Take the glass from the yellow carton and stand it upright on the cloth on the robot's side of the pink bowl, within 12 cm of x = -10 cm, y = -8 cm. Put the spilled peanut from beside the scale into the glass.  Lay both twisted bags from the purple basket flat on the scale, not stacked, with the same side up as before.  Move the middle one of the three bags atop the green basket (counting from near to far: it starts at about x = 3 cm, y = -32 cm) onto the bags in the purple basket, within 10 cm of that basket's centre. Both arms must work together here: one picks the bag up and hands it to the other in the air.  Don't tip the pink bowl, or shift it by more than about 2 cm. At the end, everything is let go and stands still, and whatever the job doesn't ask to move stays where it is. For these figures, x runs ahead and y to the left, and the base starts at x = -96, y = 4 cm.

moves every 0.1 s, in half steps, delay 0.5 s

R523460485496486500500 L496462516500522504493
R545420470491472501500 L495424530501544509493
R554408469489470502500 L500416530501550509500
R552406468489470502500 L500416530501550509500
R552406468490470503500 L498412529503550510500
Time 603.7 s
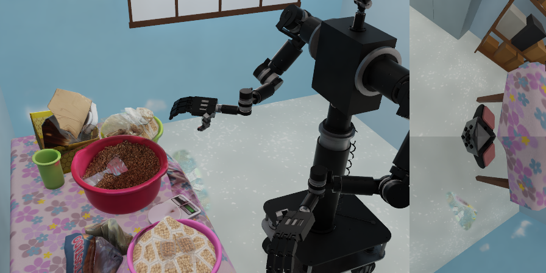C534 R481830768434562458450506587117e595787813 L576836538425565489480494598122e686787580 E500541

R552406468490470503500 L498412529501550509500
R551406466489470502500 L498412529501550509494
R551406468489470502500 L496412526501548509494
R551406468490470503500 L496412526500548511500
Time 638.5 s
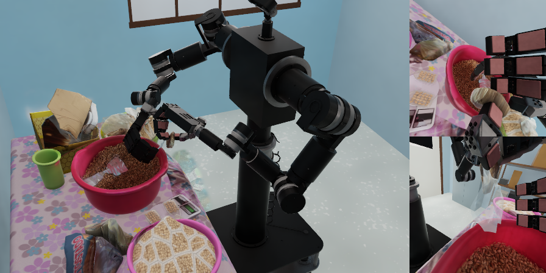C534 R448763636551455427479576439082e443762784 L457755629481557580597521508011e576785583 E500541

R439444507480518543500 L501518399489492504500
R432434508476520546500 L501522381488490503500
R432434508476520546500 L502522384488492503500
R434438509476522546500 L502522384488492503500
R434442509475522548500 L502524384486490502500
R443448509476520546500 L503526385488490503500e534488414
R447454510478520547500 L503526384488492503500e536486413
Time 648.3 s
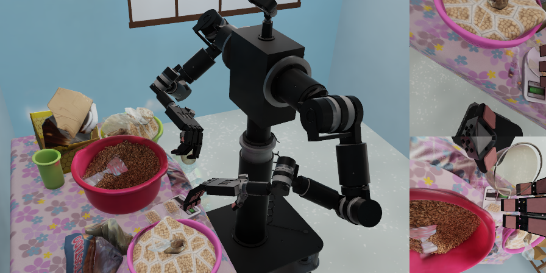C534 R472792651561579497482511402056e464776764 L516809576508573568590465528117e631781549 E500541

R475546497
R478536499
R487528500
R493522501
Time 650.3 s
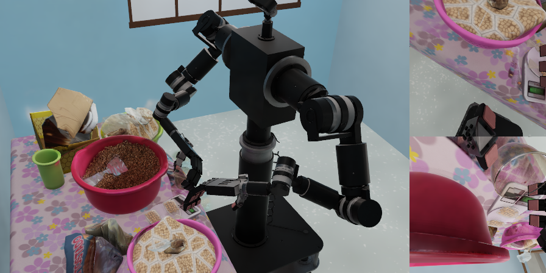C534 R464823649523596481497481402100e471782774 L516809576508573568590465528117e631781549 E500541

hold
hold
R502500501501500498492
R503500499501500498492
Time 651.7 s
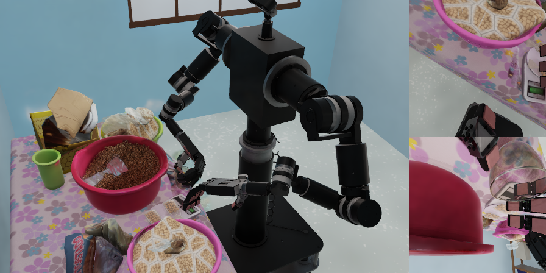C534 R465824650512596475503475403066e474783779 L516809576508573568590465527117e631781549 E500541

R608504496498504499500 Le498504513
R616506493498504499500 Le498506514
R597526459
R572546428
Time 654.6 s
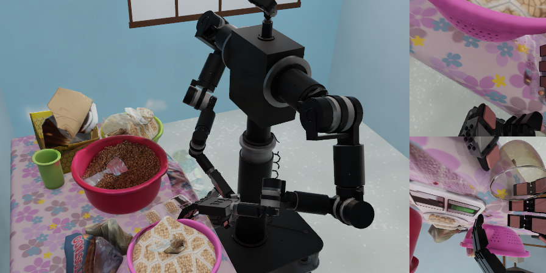C534 R501847610509596472502472404065e499779738 L508831571509573567590465526117e626783550 E500541

L517500510504508497500
L516500512504508497500
L516500512506508496500
L508500506
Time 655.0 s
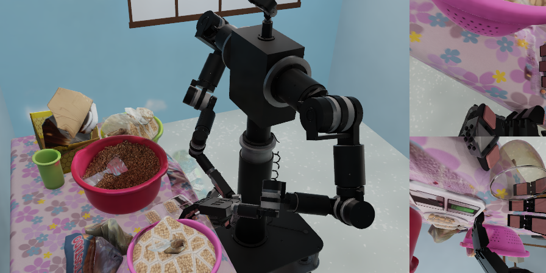C534 R501847610509596472502472404065e499779738 L510832573513571569591463521117e627782549 E500541

hold
hold
hold
L508500506501502498500
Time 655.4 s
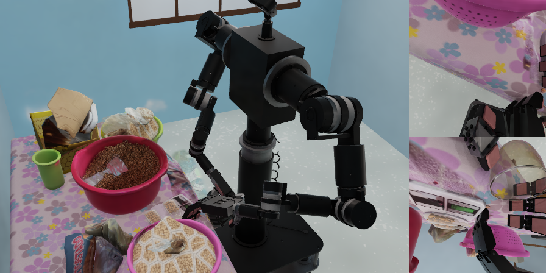C534 R501847610509596472502472404065e499779738 L514832576520568570591460513117e627782547 E500541

L515502511502506496500
L516502512
L516500512
L517500515
L517500515
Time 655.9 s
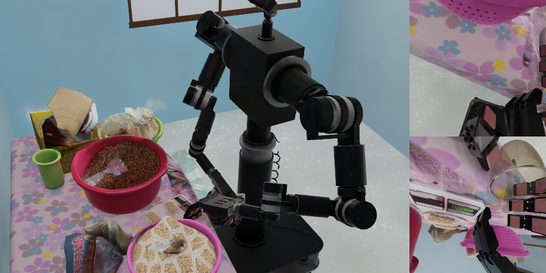C534 R501847610509596472502472404065e499779738 L515832576521568571591459512117e627781547 E500541

L512488503
L508474493
L504466486
L503462484
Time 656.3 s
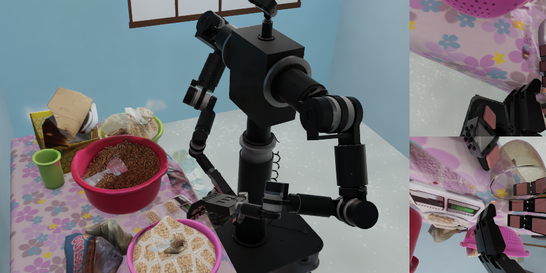C534 R501847609509596472502472404065e499779738 L518832579523567570590459510117e629781546 E500541

L501478489
L497494496
hold
hold
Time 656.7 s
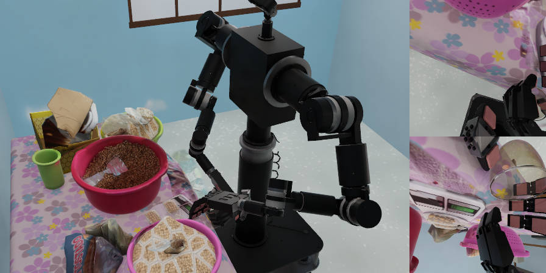C534 R501847609509596472502472404065e499779738 L520827579523567571590458510117e631780546 E500541

hold
hold
L520462476
L539426454
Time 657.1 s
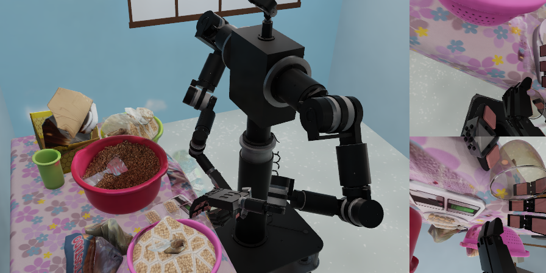C534 R501847609509596472502472404065e499779738 L520824577523567570590458510117e632778543 E500541

R511498510 L544416443
R523494517 L546414444
R506476538 L527452466
R487456556 L505490489
R474442574
R470432583498500504500e493528594
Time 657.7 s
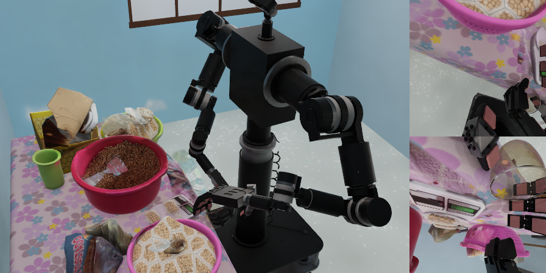C534 R501847610509596472502472404065e499780741 L527812570523567571590458510117e636774538 E500541

R465430588e491522593
R467430588
R455436585497500501500
R444442582
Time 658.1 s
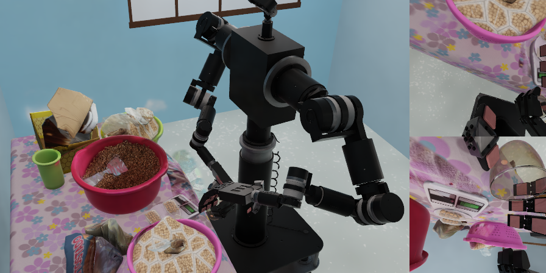C534 R501838621510596473502472404065e498785754 L530806566523567570590458511117e640769533 E500541

R415470562
R391494539
R389504529
R396506528
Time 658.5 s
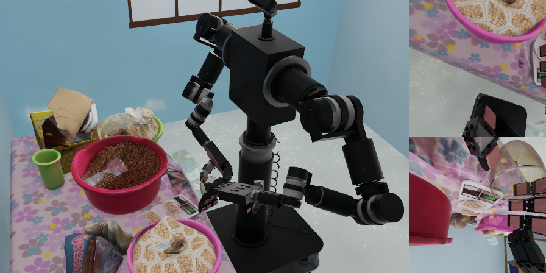C534 R493823639508595471503471404065e494788771 L530806566523567570590458511117e640769533 E500541

R421506522e445480514
R440506516e456484508
R467514509 Le499506511
R487518505 Le499508513
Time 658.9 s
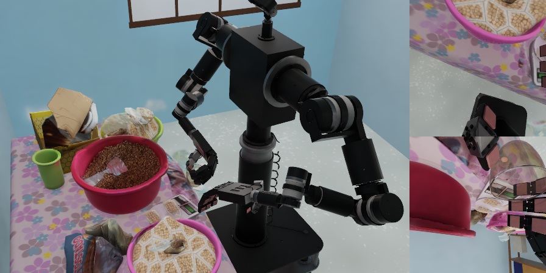C534 R473819649508595471503470405065e483786780 L530806566523567570590458510117e639769532 E500541

R496518503501498498510
R499514502501498498510
R498506504500500500529
R497500505500500500525
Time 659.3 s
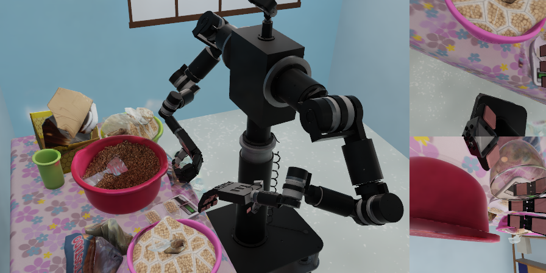C534 R460821653508595471502471404065e475783782 L530806566523567570590458510117e639769533 E500541

R498500504500500500508
hold
hold
hold
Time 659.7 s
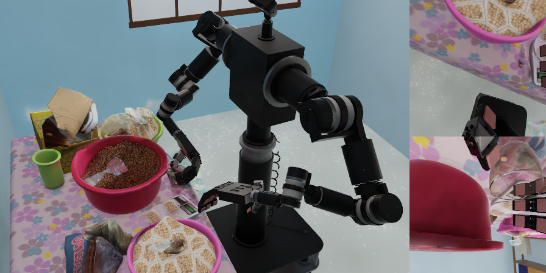C534 R459824653509595471503471404093e474783782 L530806566523567570590458510117e639770534 E500541

hold
R521484512
R542468524
R546462528
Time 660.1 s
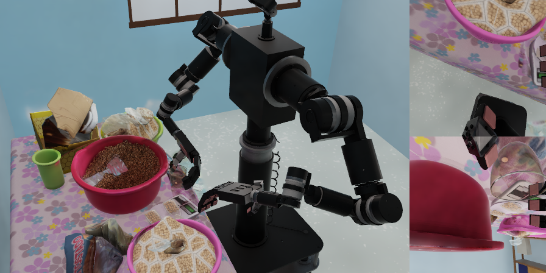C534 R459824654508595471503471404101e475783783 L530806566523567570590458510117e639770534 E500541

R546462528
R550458539500512491500
R552452549502524481500
R561444562501532474500
R566436571499538469500
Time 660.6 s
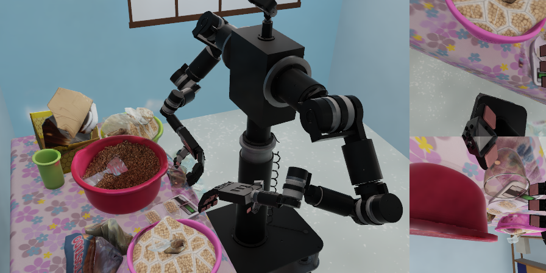C534 R466818657509595471503471404100e478784788 L530806566523567570590458510117e639770534 E500541

R539464543500522482500
R512492512
hold
hold
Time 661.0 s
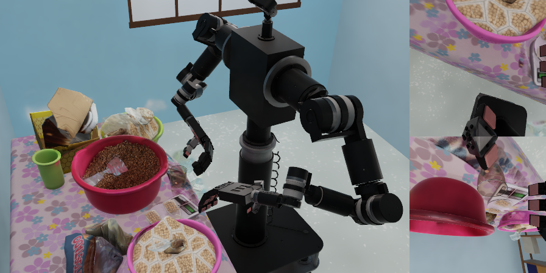C534 R477807668517594470484473405100e488786797 L530806566523567570590458511117e639770534 E500541

hold
hold
hold
hold
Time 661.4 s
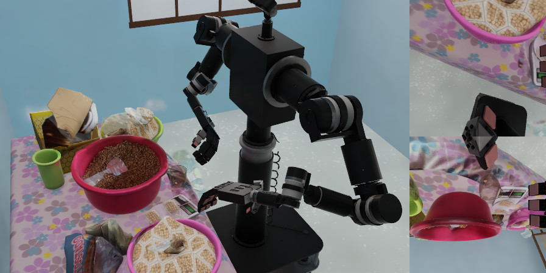C534 R482803674521593468472475407101e499787804 L530806566523567570590458510117e639770534 E500541

hold
hold
hold
hold
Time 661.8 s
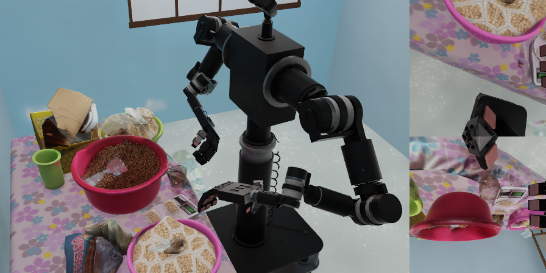C534 R482803674521593468472475407101e499787804 L530806566523567570590458510117e639770534 E500541

hold
hold
hold
hold
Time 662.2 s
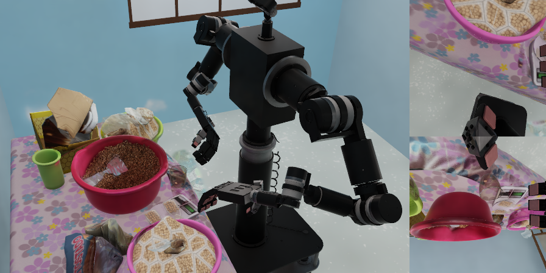C534 R482803674521593468472475407101e499787804 L530806566523567570590458510117e639770534 E500541

done
